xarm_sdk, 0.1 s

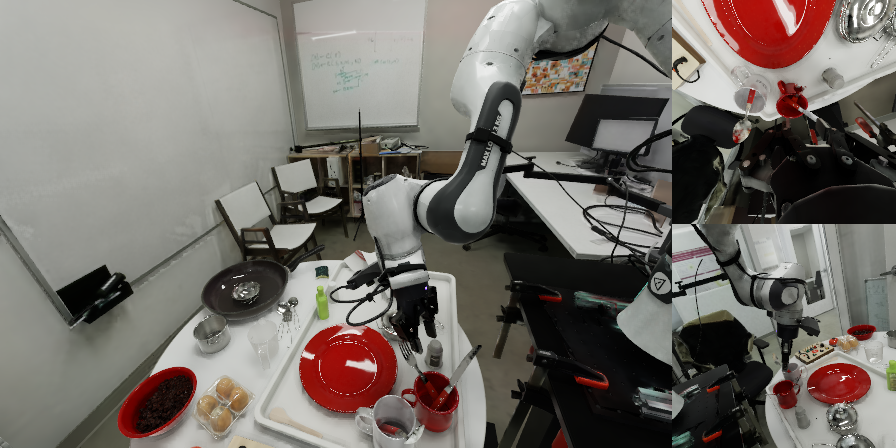R 398 42 193, -29 17 -94, -50 -86 0, 50. Camera 424 463 669, 29 -85 -44, -95 -29 -8
arm.set_servo_cartesian([397.8, 42.4, 193.0, 179.8, 19.4, -30.4])
arm.set_gripper_position(482)

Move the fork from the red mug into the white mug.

arm.set_servo_cartesian([413.9, 34.2, 155.4, 180.2, 19.8, -30.0])
arm.set_gripper_position(480)
